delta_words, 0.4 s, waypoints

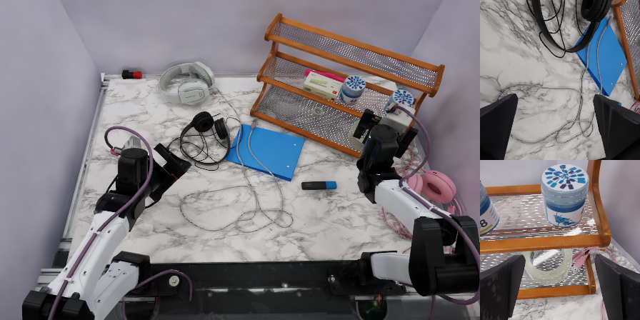R 408 766 544, 52 13 85, 86 -2 -52, 80. L -180 822 429, 23 60 77, 68 -66 31, 89. Camera 961, 0 87 50, 100 0 0

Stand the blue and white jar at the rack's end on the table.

R right 12 up 14 away 19 tipaway 2 cw 1 tipright 1 close 1
